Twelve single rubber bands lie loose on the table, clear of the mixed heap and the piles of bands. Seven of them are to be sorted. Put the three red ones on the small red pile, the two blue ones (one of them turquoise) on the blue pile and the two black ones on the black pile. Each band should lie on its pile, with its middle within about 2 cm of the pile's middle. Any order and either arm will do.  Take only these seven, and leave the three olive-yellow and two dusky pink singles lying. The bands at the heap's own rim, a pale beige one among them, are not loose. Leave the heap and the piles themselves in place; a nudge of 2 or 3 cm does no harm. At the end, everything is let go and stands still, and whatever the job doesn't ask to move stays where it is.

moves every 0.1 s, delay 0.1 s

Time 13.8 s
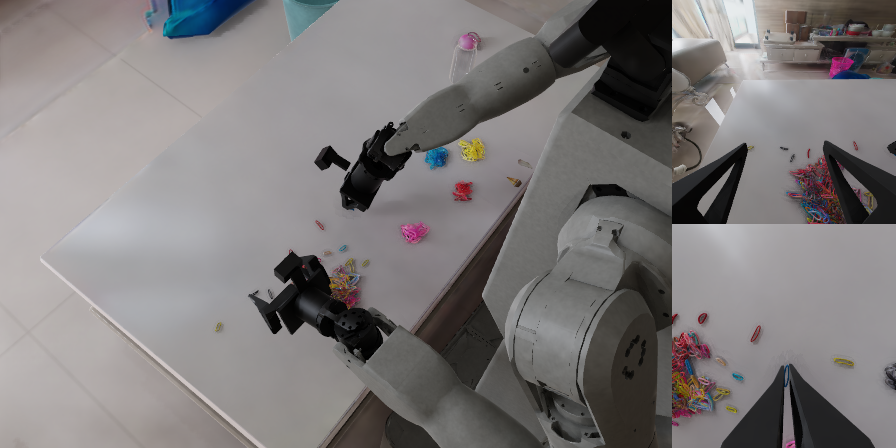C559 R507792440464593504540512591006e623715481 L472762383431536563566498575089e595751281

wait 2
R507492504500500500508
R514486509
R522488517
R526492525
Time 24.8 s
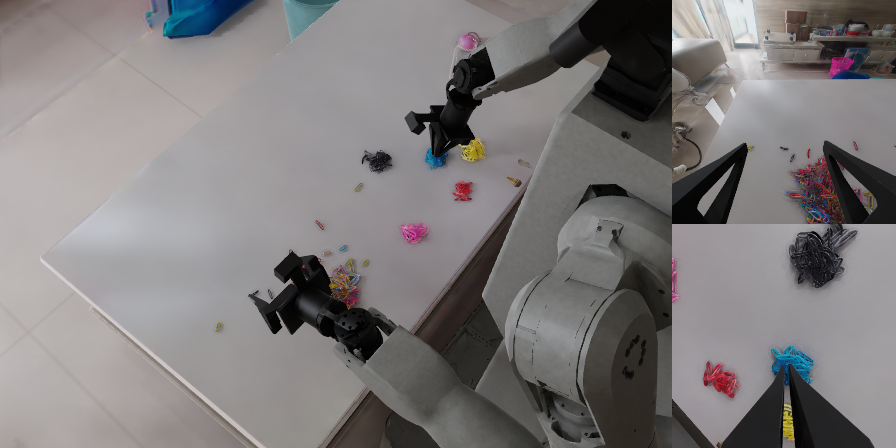C559 R557795476476596484472509596006e665690489 L472762383431536563566498575089e595751281

R498505498
R498504499
R499503499
R499502499e501505498
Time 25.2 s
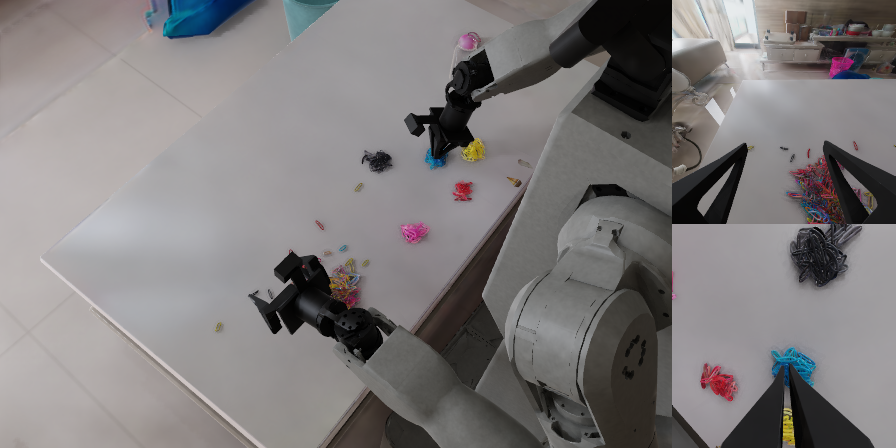C559 R557796475476596484472509596006e665691489 L472762383431536563566498575089e595751281

R499502499
R501503498
hold
R498499501
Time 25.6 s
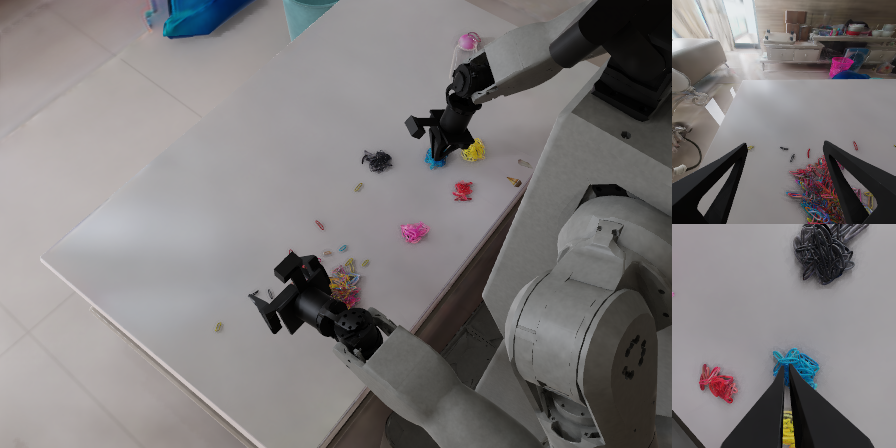C559 R558798474476596484471509595006e665692488 L472762383431536563566498575089e595751281

R498498501
hold
hold
hold
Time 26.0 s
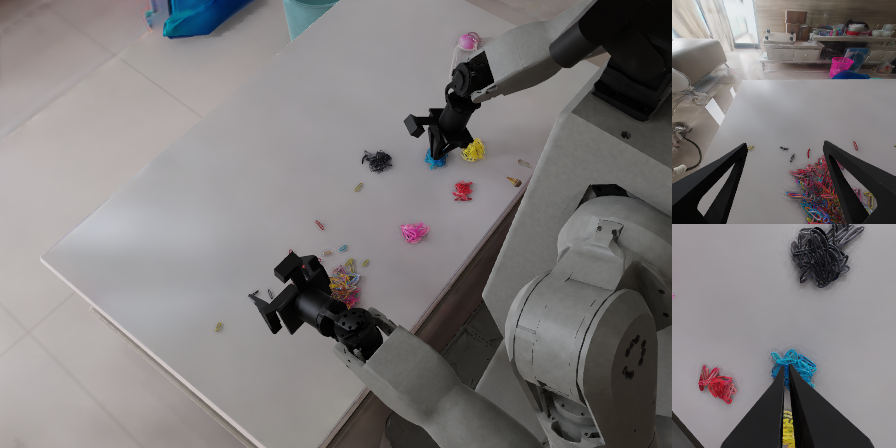C559 R557797475476596484471508595006e665692488 L472762383431536563566498575089e595751281

hold
hold
hold
hold
R500500500500500500514
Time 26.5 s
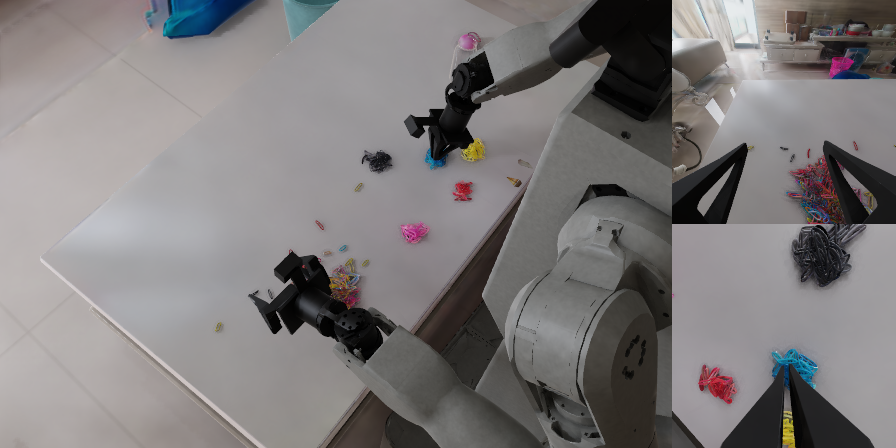C559 R557797475476596484471509595006e665692488 L472762383431536563566498575089e595751281

R501500500500500500510
R500500500500500500505
hold
hold
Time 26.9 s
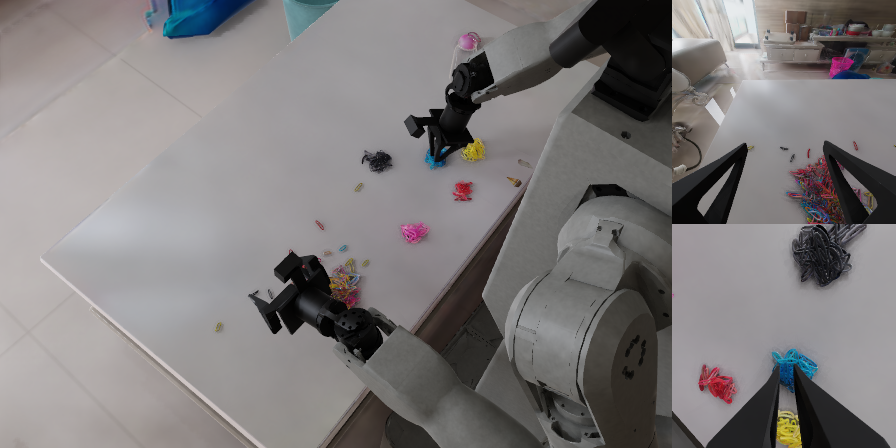C559 R557797475476596484471509595016e665692488 L472762383431536563566498575089e595751281

hold
R499490499500500500510
R499479498500499500510
R490476489500497501506
R482478484500495501500
R478487479500494501500
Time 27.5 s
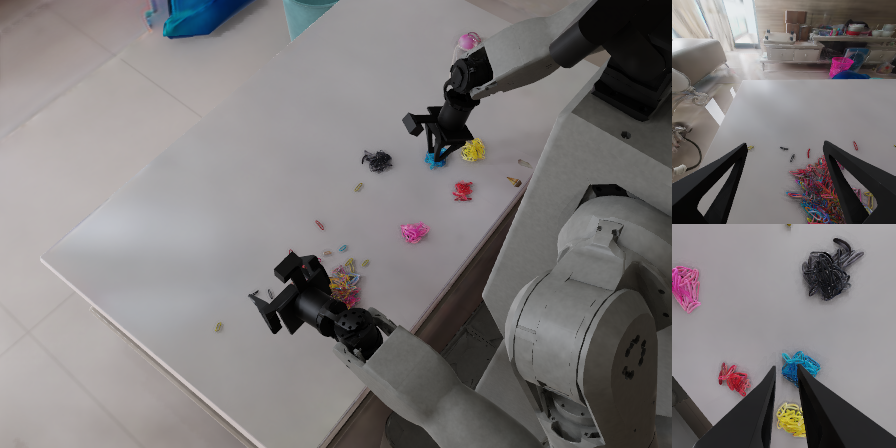C559 R555791472477596483469509595024e664691489 L472762383431536563566498575089e595751281

R475491474500493502500
R473495470499492502500
R475498470499492501500
R475499473500492501500
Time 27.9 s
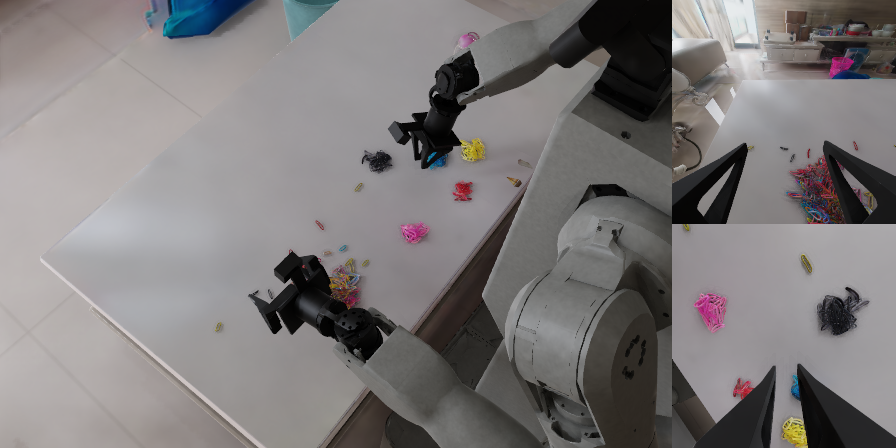C559 R546788463477595481460509591024e657693490 L472762383431536563566498575089e595751281

R474499473499491502500
R474499472499491502500
R474499475500492501500
R474499474500492501500
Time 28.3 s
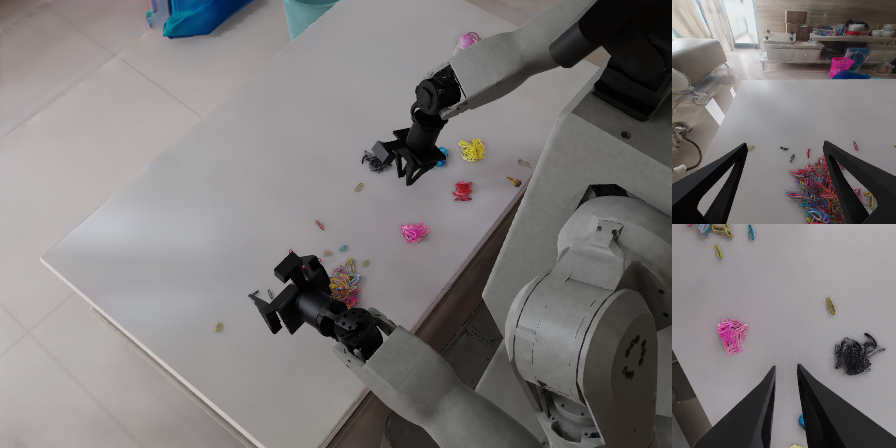C559 R537788452478595477449509586024e647697491 L472762383431536563566498575089e595751281

R474499474499491502500
R475499474499491502500
R475499474500492501500
R474499474500493501500e471512494
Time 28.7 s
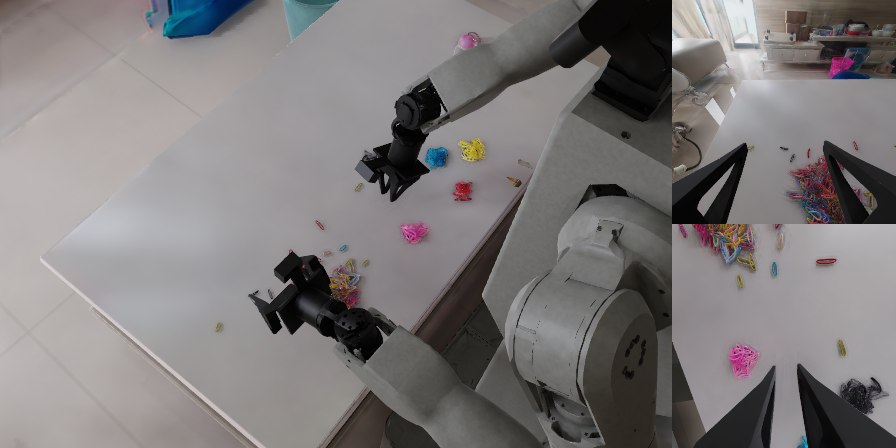C559 R528788442480594474440509579024e635700490 L472762383431536563566498575089e595751281

R474499473499492501500e471513492
R476501472499493501500
R477502473499494501500
R476502472499494501500
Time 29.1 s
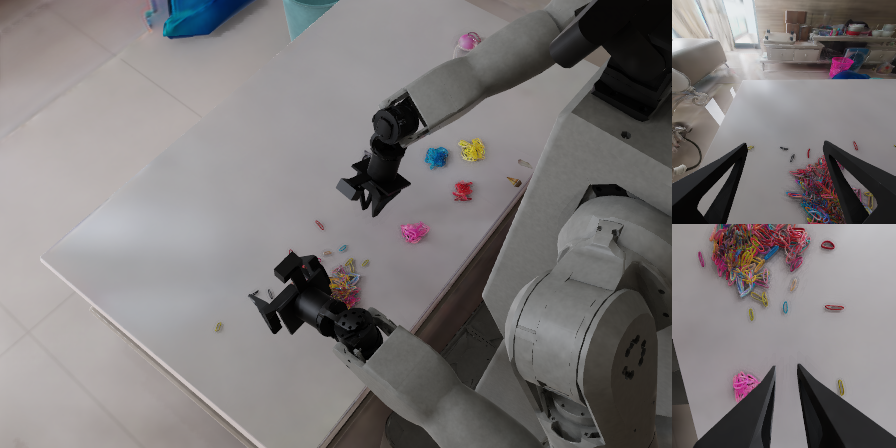C559 R518788431481594471432509573024e624705488 L472762383431536563566498575089e595751281

R477502476500495501500
R483501484
R487504487
R489507489
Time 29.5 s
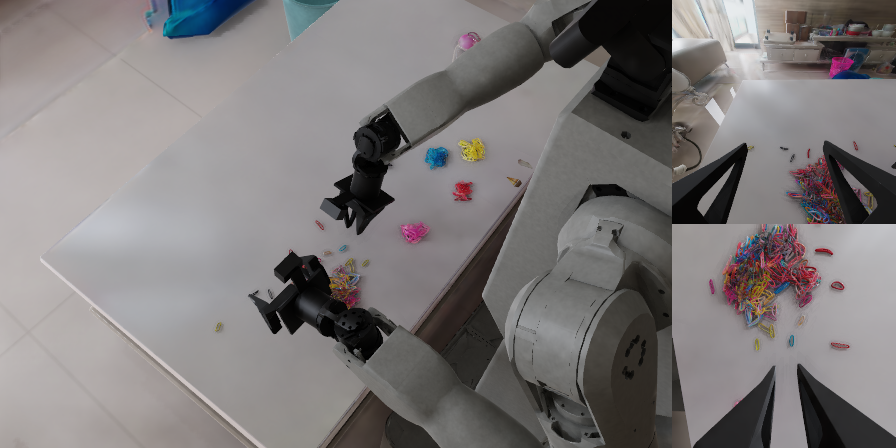C559 R510788422482593469428509568024e614707485 L472762383431536563566498575089e595751281

R490508491
R493507492
R495503493
R497504496
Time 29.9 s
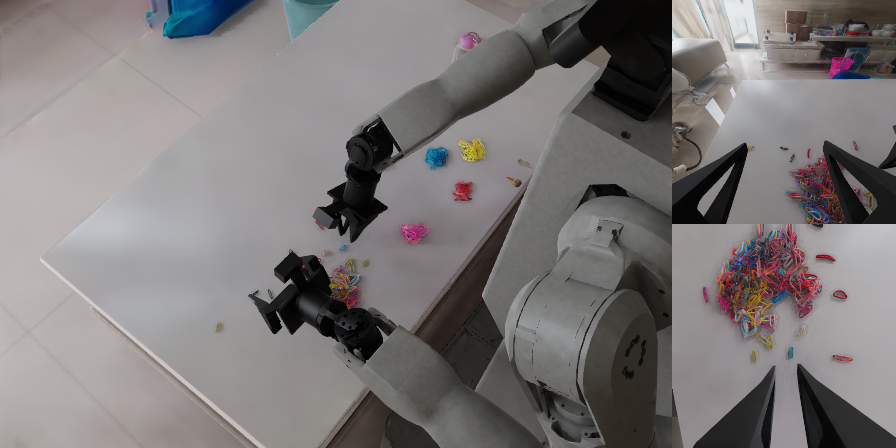C559 R508791419482594469428509569024e611710483 L472762383431536563566498575089e595751281

R498507499
R498509499
R498508498
R497508497
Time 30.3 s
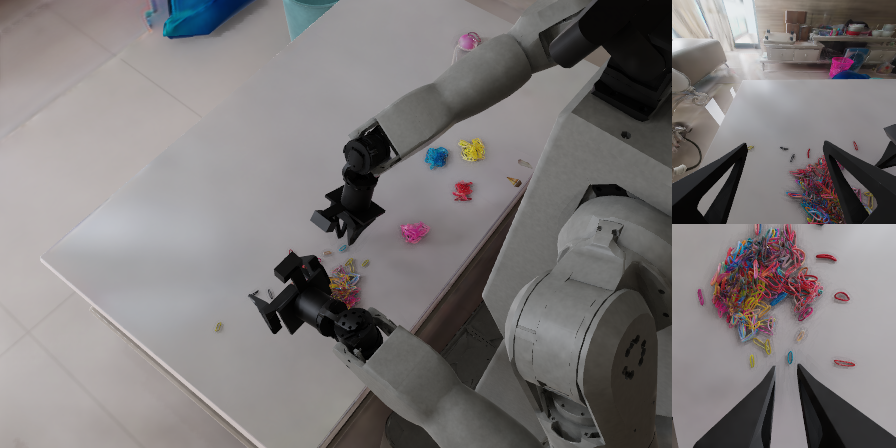C559 R507793419482594470428509569024e609711482 L472762383431536563566498575089e595751281

R498507498
R499504499
R500502499
hold
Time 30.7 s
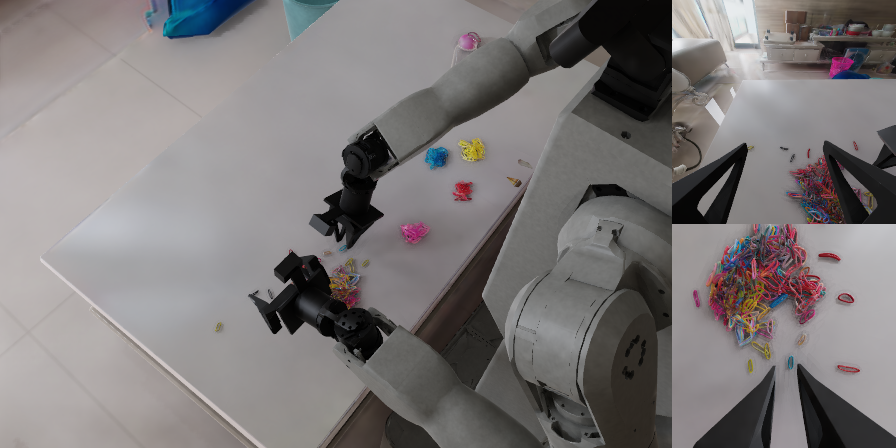C559 R506794418483594469428509569024e609712481 L472762383431536563566498575089e595751281

hold
R499506501
R498511503
R498512501
R498511498
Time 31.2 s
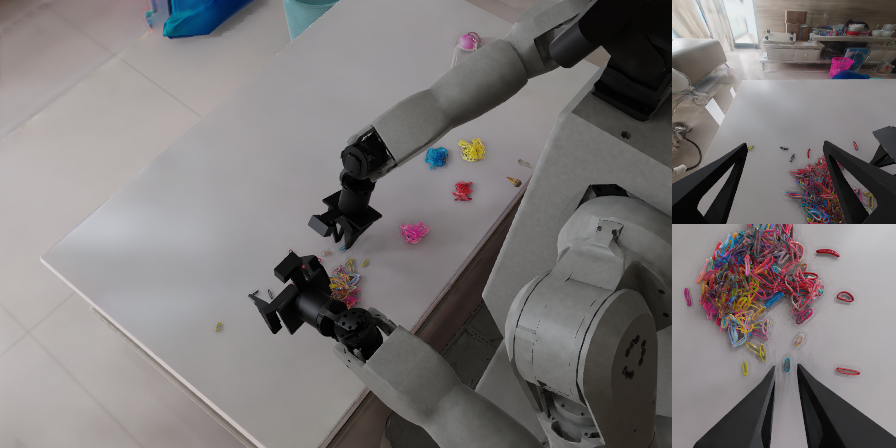C559 R505797419482594470428509569024e608712480 L472762383431536563566498575089e595751281

R498507497
R499505498
R500504499e503507496
R500504500e504507496
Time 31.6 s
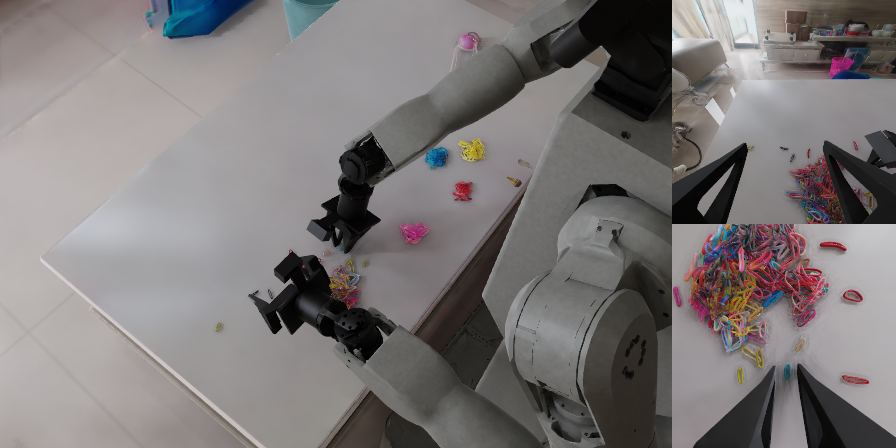C559 R505800418482594470428508569024e607714479 L472762383431536563566498575089e595751281

R502505498500500500495
R502504499500500500495
R502504499499500499492
R502504498499500499492
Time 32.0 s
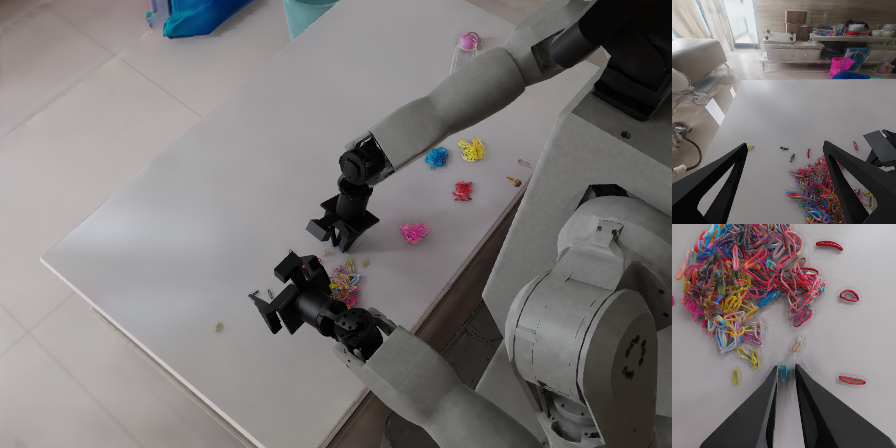C559 R504800419481594470428508569019e608715478 L472762383431536563566498575089e595751281

R502503499500500500493
R501503500501500500495
R500504501501500500495
R500503501501500501495
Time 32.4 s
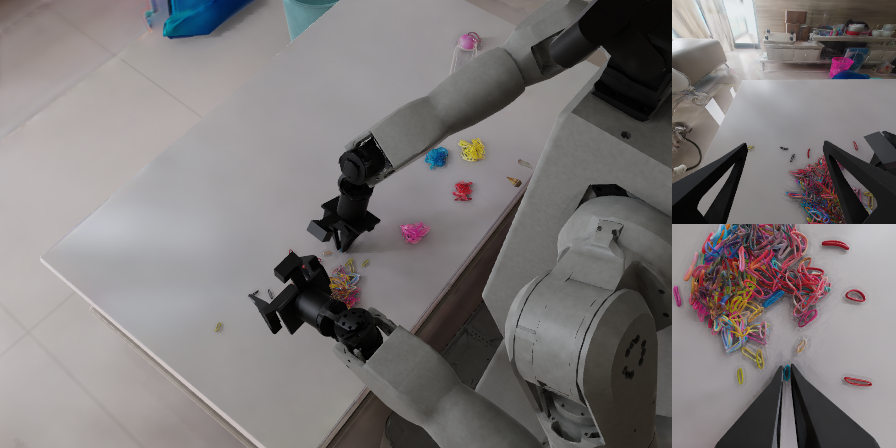C559 R505800418483593468428510569008e608715478 L472762383431536563566498575089e595751281

R499503502501501501495
R499504502501501501495
R499504502501500501495
R499498502501500501506
R499492502
R499482502
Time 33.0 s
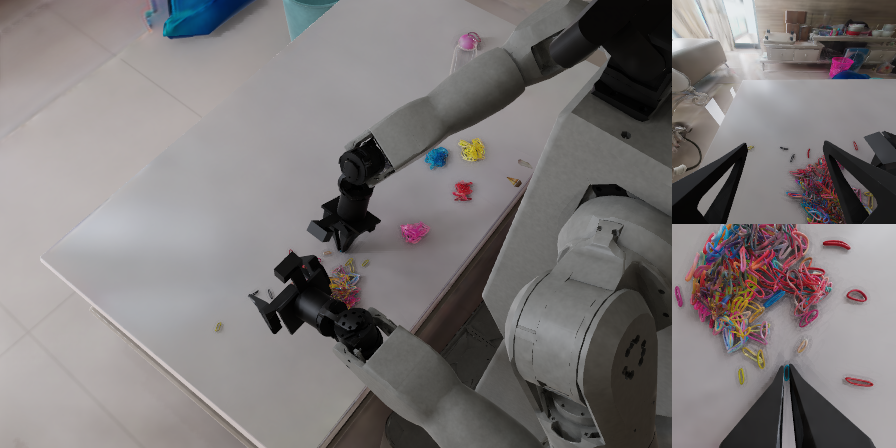C559 R505800418483593469428510569007e608715478 L472762383431536563566498575089e595751281

R500472500
R499478501
R499490504
R501499503
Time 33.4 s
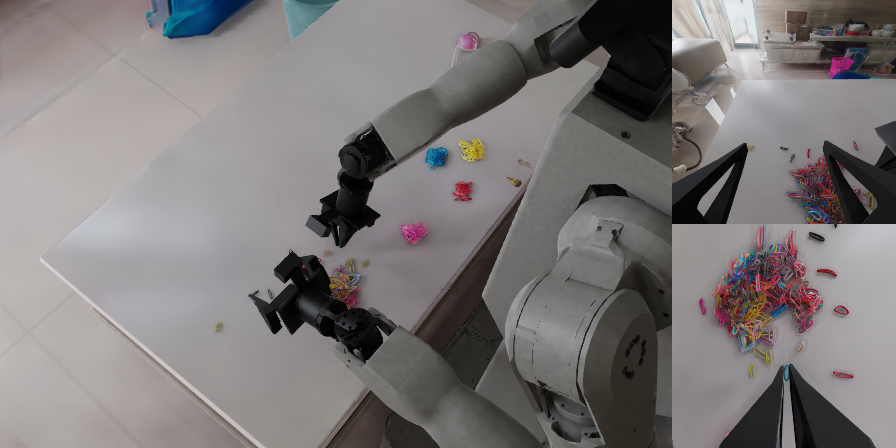C559 R504792417481593469427508568007e608713480 L472762383431536563566498575089e595751281

R503502501
R502501501
hold
hold
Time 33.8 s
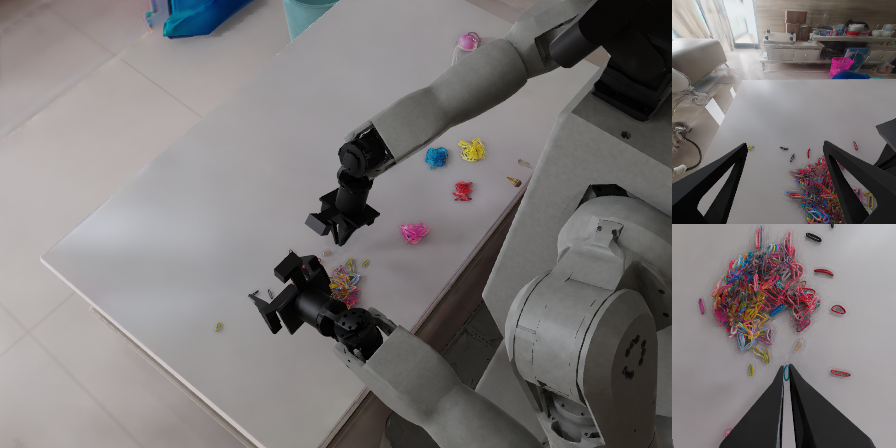C559 R504792417481593469427508568007e608712480 L472762383431536563566498575089e595751281

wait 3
R505493506500500500508
R510487512
R517487521
R520491527
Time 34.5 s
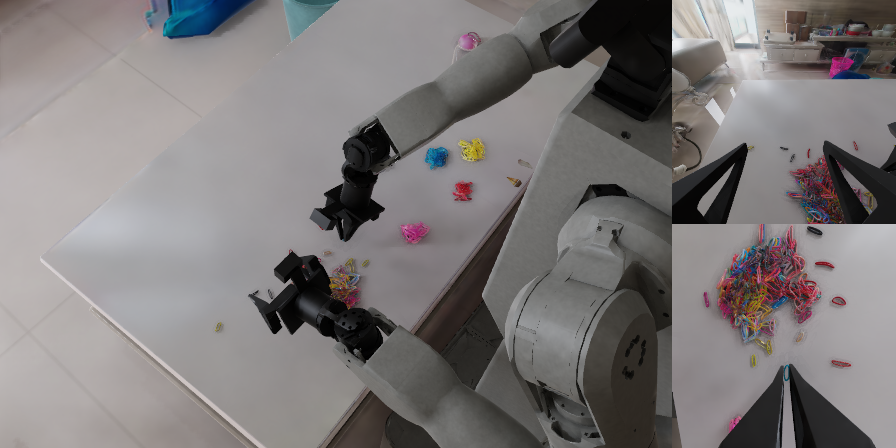C559 R507790420482593469427509568007e611710482 L472762383431536563566498575089e595751281

R522495529
R523498529
R523499528
R522498528
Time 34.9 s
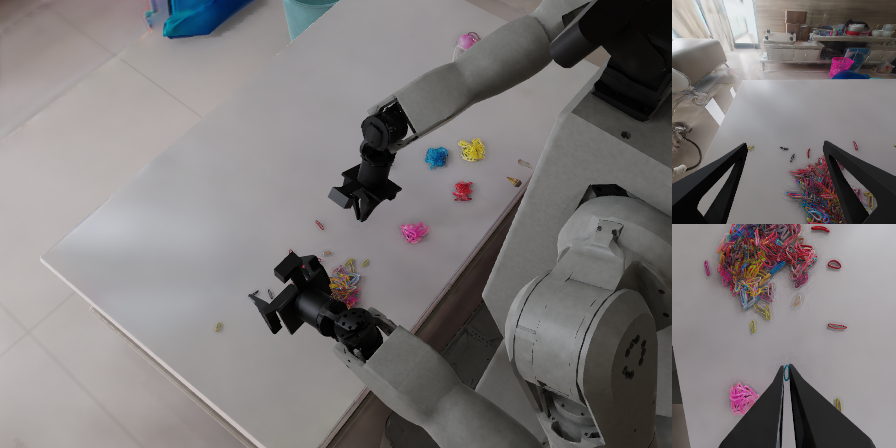C559 R516788430482593469428509569007e621705487 L472762383431536563566498575089e595751281

R522498528
R522498528e530495504
R523499527e531497502
R524502526
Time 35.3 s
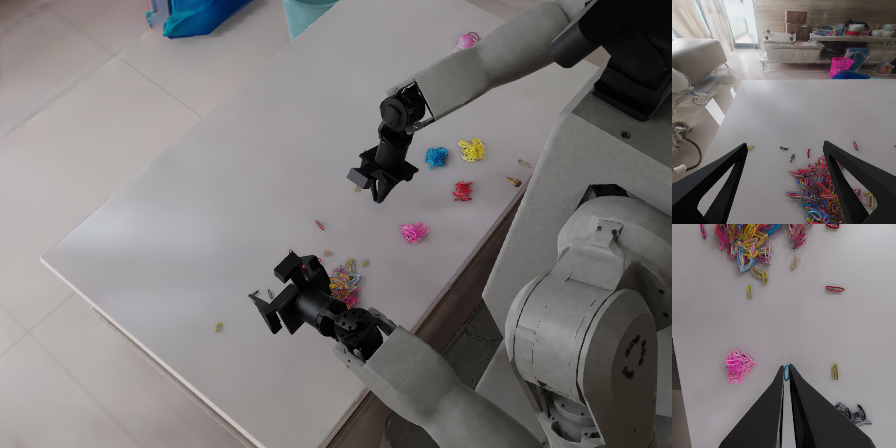C559 R524787442482593469428508569007e632701490 L472762383431536563566498575089e595751281

R527503524
R524501526
R523499527
R522498528e528495499
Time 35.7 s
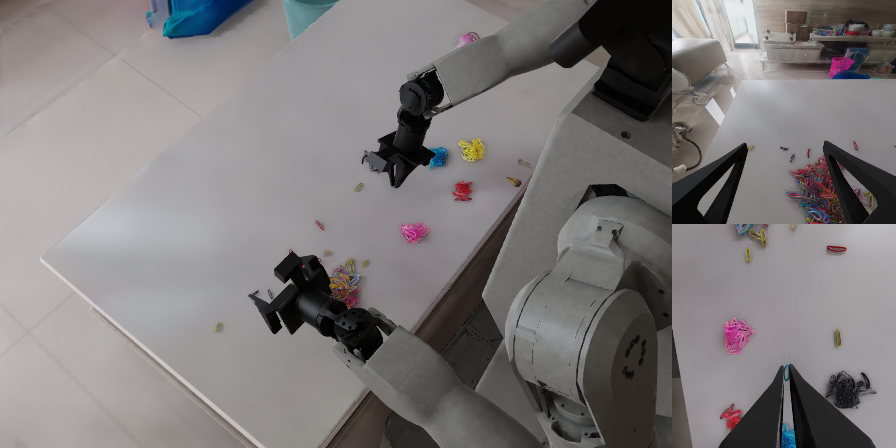C559 R534788451482593469428509569007e642698491 L472762383431536563566498575089e595751281

R522498528e528496498
R524502525
R528505524
R526503526
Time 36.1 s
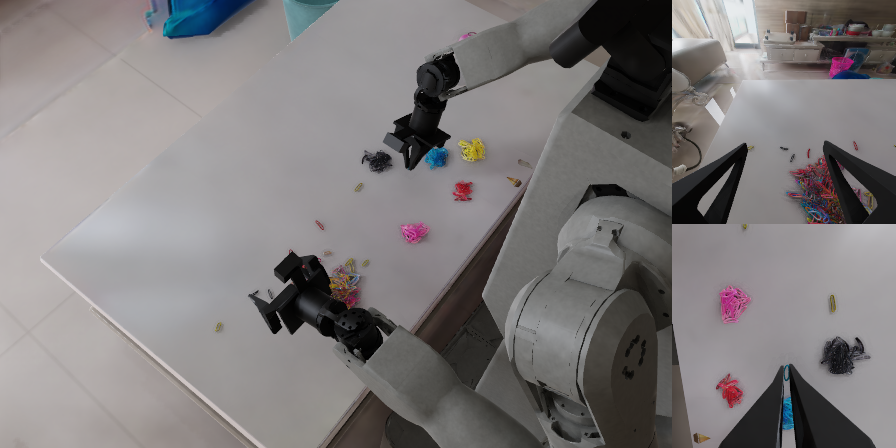C559 R543787461482593469427509568007e652695491 L472762383431536563566498575089e595751281

R523503529
R522504528
R515504518e514499497
R511506514e510502496
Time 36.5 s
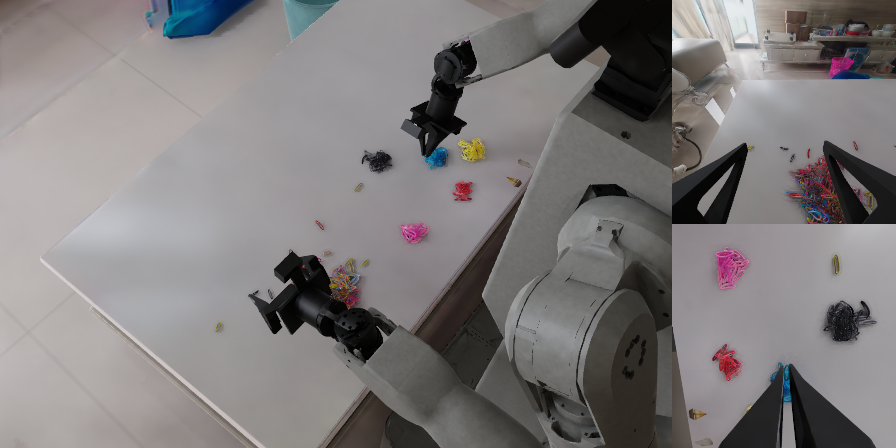C559 R551788471482593469428509569007e659692490 L472762383431536563566498575089e595751281

R511510510
R512512510
R508508507
R505508505
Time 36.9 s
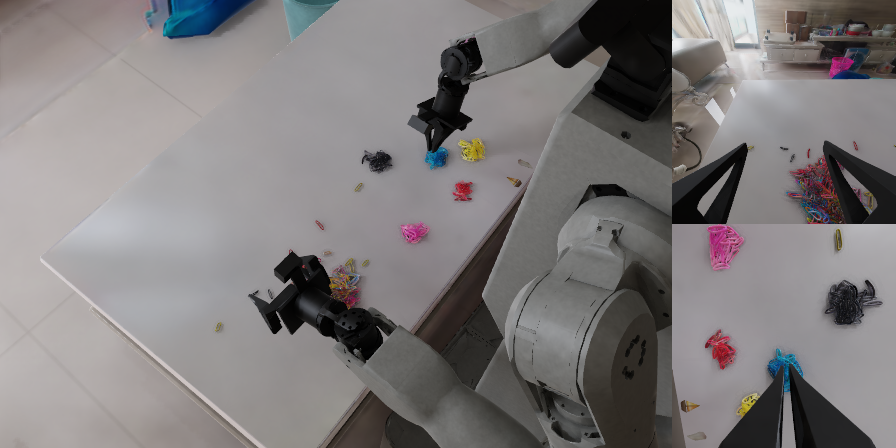C559 R555791475482593469428508569007e662692489 L472762383431536563566498575089e595751281

R503508503
R501509501
R501509500
R500509500
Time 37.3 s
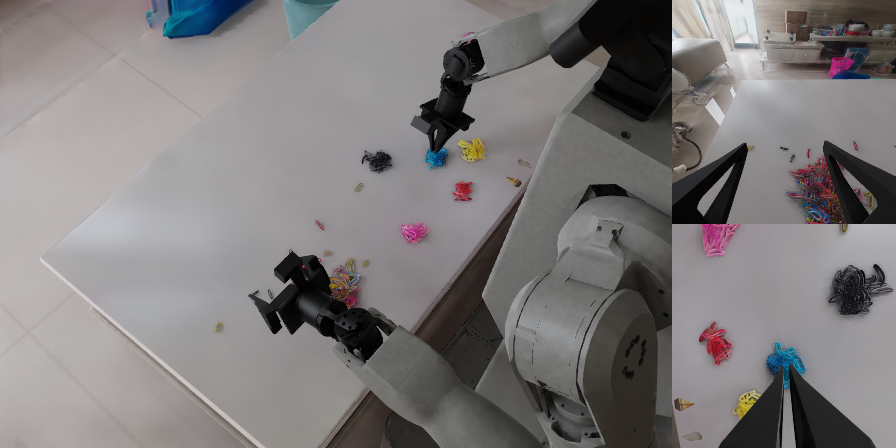C559 R557794477482593469428509569007e662692489 L472762383431536563566498575089e595751281

R500506500
R499505499
R498504499
R498503499
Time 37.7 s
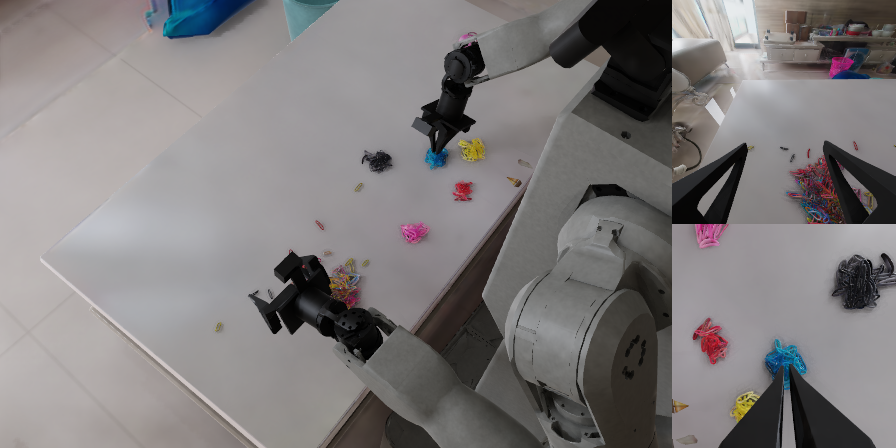C559 R557796478482594469428509569007e662693489 L472762383431536563566498575089e595751281

R498502498
R499502498
R499501499
R499501499
hold
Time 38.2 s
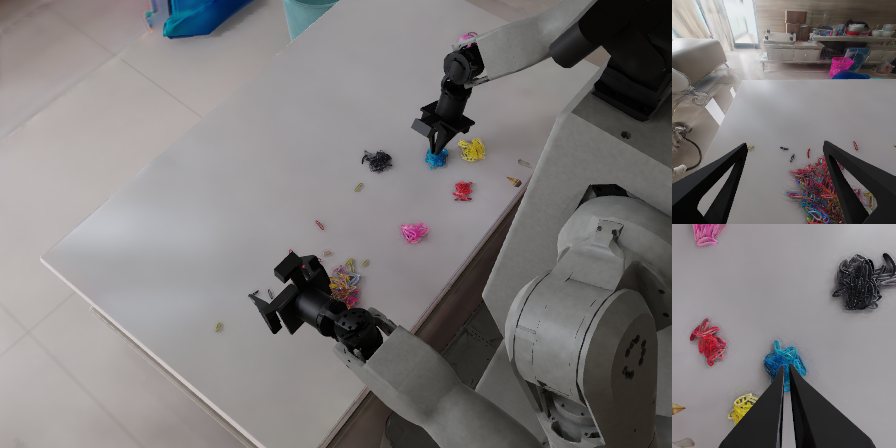C559 R557796478482594470428509569007e662693489 L472762383431536563566498575089e595751281

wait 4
R500500500500500500514
R500500500500500500510
R500500500500500500505
hold
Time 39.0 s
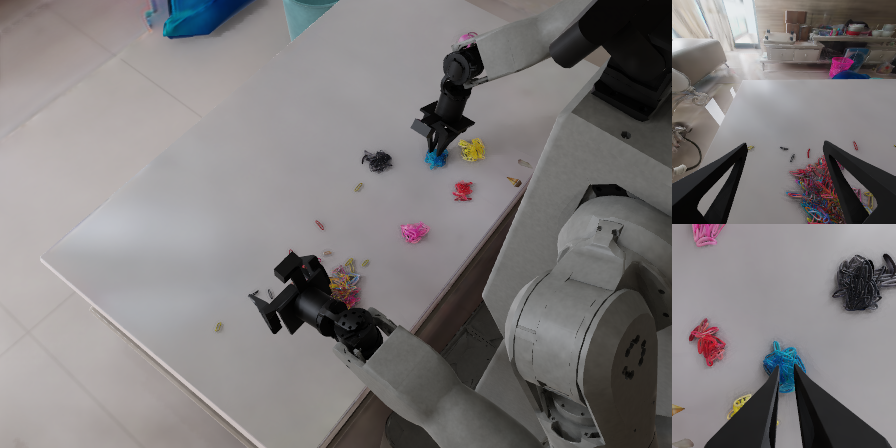C559 R557796478482594470428509569017e662693489 L472762383431536563566498575089e595751281

hold
hold
R499490499500499500511
R497479498501497500511
R487476492501492500507
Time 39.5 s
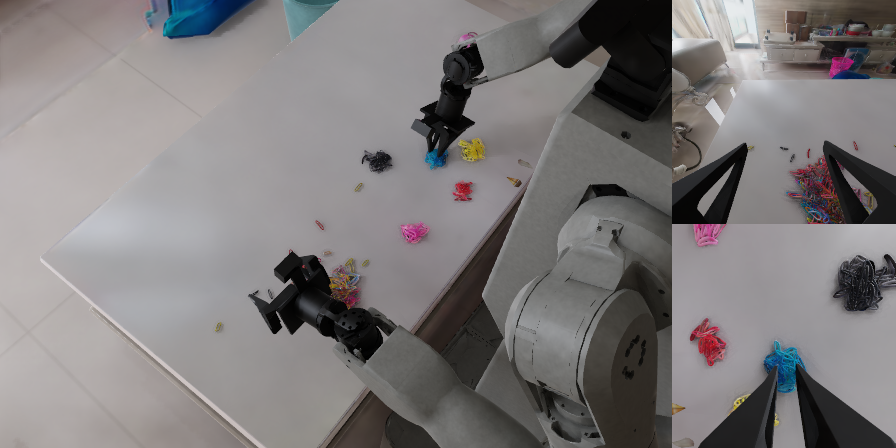C559 R557796477483594469427509568023e661693489 L472762383431536563566498575089e595751281

R475478488501488501500
R469486486501486501500
R465491480500484501500
R466496478500483500500
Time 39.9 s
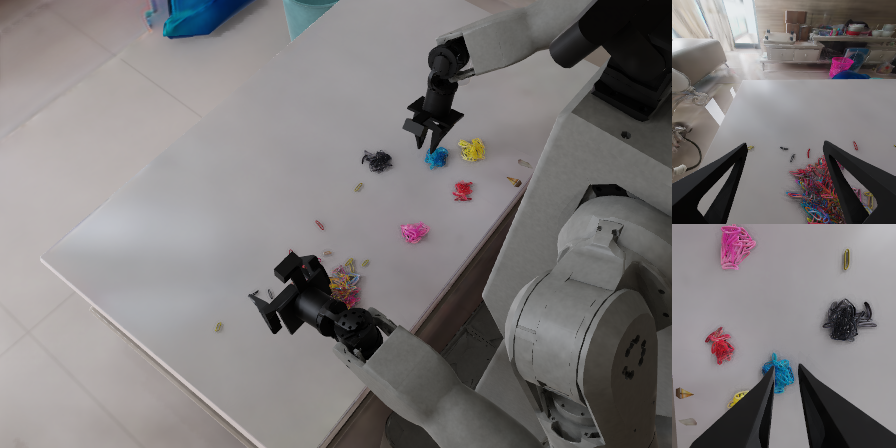C559 R549788473488594468417508555027e655693491 L472762383431536563566498575089e595751281

R467497481501483500500e463514499
R467497483501482501500e464514498
R469499481501482501500
R473500480501482500500
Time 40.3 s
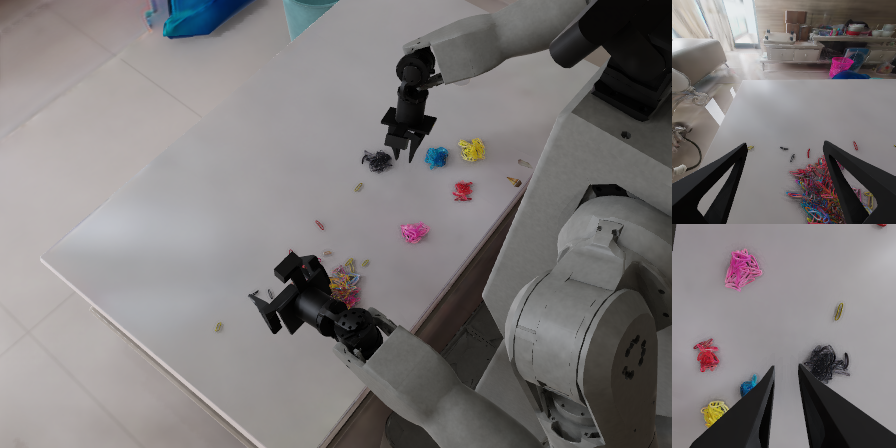C559 R537788466497595468406508532027e640698491 L472762383431536563566498575089e595751281

R471498482501482500500
R469496484501482501500
R468496484501482501500e464511492
R469496483501482501500e464513489
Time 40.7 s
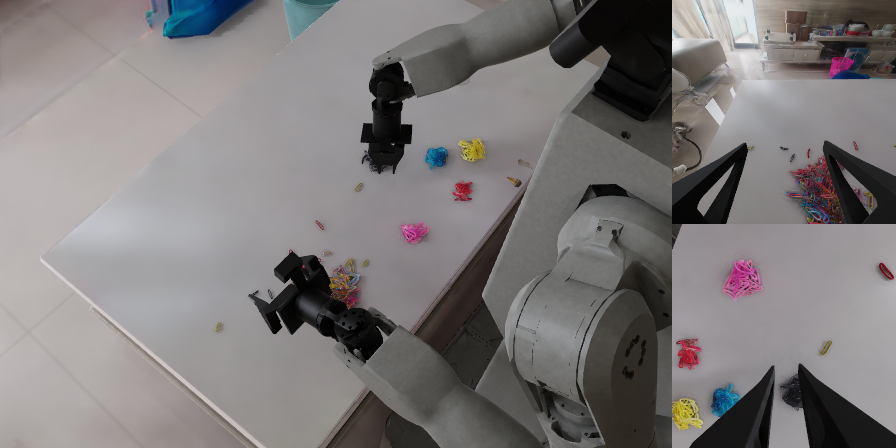C559 R527788459506595469401508507027e626700490 L472762383431536563566498575089e595751281

R471500480500482501500
R473502479500482500500
R471500481501482500500
R466496482501482501500
